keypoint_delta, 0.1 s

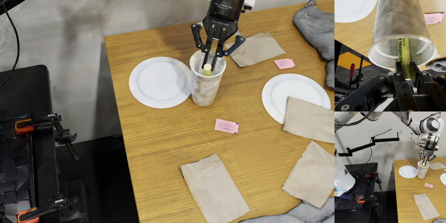R 101 653 556, -24 76 -61, 93 1 -36, 17. Camera 814, 0 84 54, 100 0 0

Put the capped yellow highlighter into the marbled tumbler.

R508505498497499506463499513
